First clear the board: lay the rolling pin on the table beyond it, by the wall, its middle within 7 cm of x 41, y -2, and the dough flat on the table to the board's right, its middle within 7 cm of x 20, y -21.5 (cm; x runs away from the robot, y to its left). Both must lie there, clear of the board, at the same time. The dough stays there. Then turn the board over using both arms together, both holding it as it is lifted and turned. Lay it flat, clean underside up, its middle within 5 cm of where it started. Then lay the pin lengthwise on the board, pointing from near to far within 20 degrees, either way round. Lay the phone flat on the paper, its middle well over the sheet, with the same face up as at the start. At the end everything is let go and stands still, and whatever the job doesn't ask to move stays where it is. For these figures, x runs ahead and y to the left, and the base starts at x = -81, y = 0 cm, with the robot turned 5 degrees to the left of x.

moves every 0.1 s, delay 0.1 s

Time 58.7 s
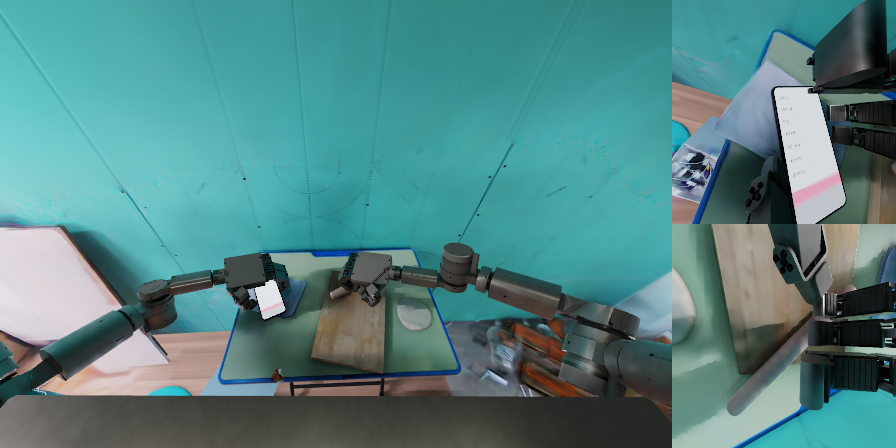C541 R519660356498600498568500426000e619600299 L444661356495600495565507575072e365606277 E500541

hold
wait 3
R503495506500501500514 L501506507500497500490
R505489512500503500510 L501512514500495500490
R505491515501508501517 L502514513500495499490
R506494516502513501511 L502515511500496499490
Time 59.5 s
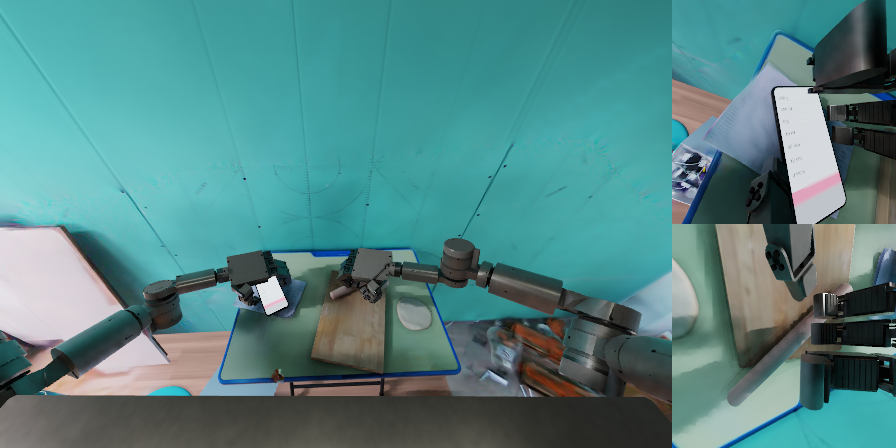C541 R519657360498600499566501424011e620599300 L444663361495600496561507579072e368607278 E500541

R506497515502515502515 L501514505
R507499515501516502512 L501510501
R506500514501516502513 L501505500500500500515
R506501514501516502510 L501501499500500500515
R505501511501514502511 L500499500500500500535
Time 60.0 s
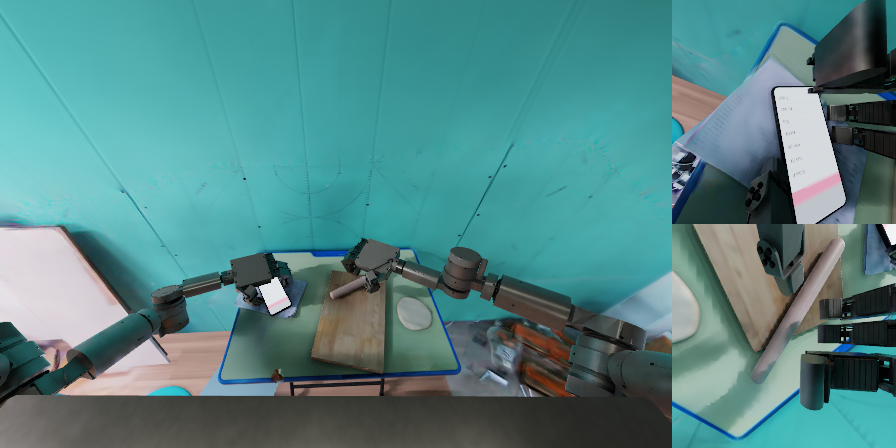C541 R523656368495600503541505409034e621604295 L445668363496600495559506580072e373610278 E500541

R504500510501511501508 L500498500500500500528
R501501505500506501500 L500499500500500500509
hold
hold
hold
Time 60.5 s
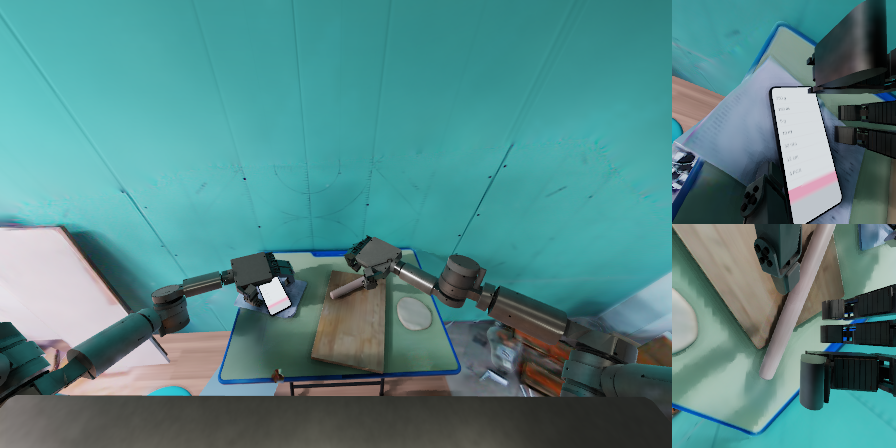C541 R524656371494600505529506404043e618610290 L445667363497600495559506580090e373609278 E500541

hold
R503512502 L500491500
R505524504 L499483500
R502522502 L499476498
R500517499 L499471496
R499512499500500500479 L499466484
R499509500500500500479 L498463474
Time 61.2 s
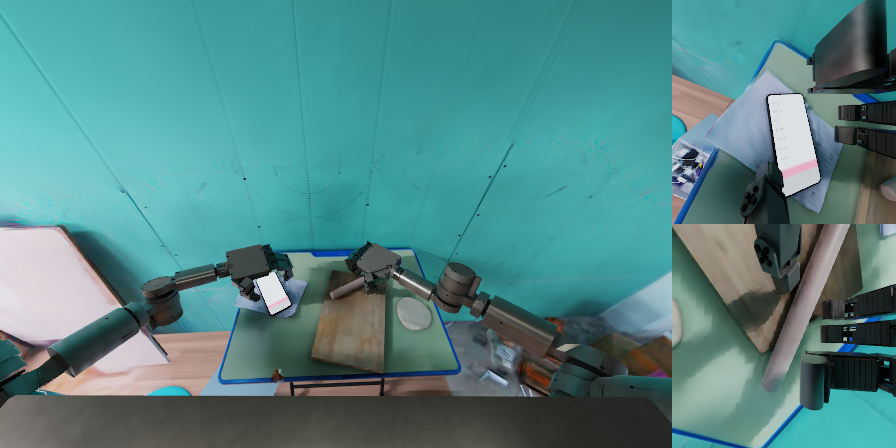C541 R525664372494600505529507404043e614615286 L445657361498600494559506580090e367606278 E500541

R500504500500500500483 L497469475
R500503500500500499476 L497477478
R500502500500500500487 L498488488
R500501500500500500487 L498497499
R500502500500500500487
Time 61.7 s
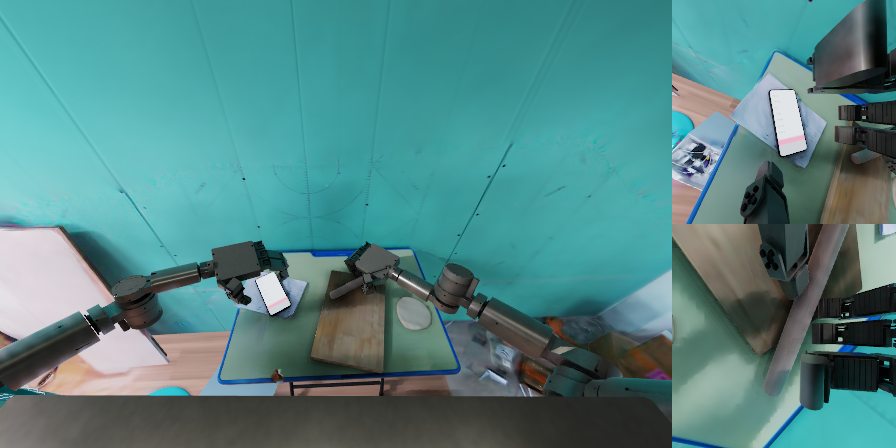C541 R524665373493600506529508405021e611616285 L446642350497600495560505580090e353599272 E500541

hold
hold
hold
hold
R500495498
R499489496
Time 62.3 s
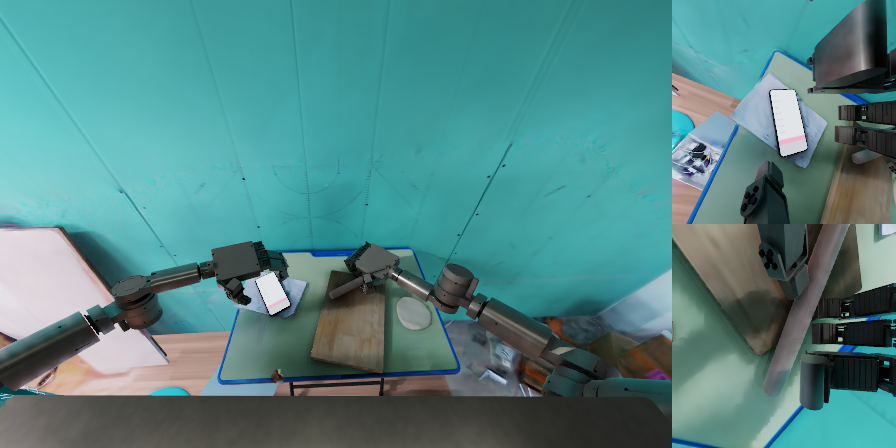C541 R524665373493600506529508405022e611616285 L445642350497600495560506580090e353599272 E500541

R497491489499491499490
R494494482498483498490
R493496481499480497491
R493499480499479497500
R493500480499479498500
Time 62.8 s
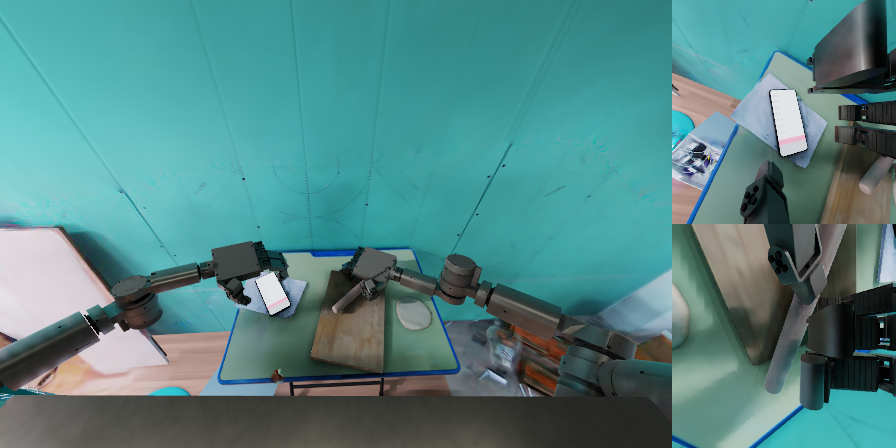C541 R521662364495600502552504415000e618608293 L445642350497600495560506580090e353599272 E500541

R492500480499479498500
R493500480498479498500
R500500500500500500500
R500500500500500500500
R499501494499494499500
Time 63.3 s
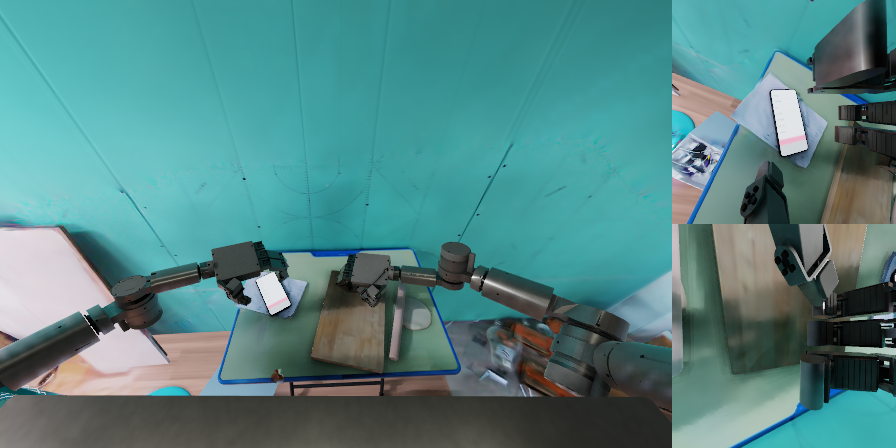C541 R519663357498600499572501430000e615602299 L445642350497600495559506580090e353599272 E500541

R499500497
hold
hold
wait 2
R510492495500499500514
R520484489501499500509
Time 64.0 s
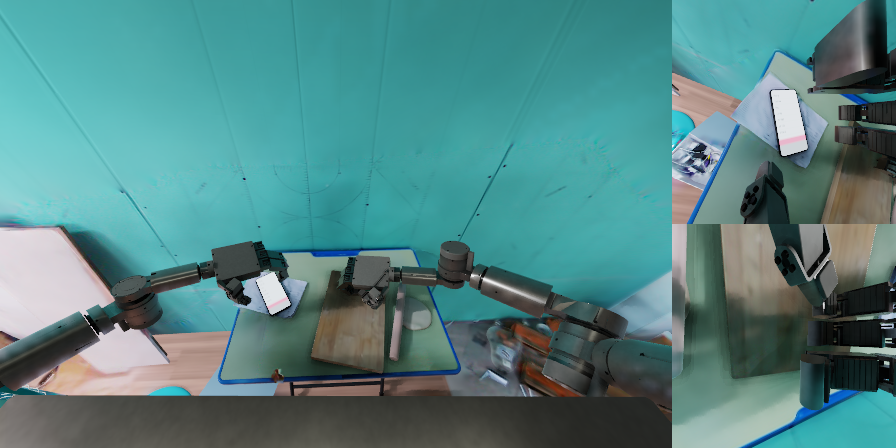C541 R519663356499600498574500432000e615601299 L445642350497600495560506580090e353599272 E500541

R532489482502496499518
R542497477502493498512
R544501475503491497518e535501480
R544502476503491497514e531503478
R538503480503492497514
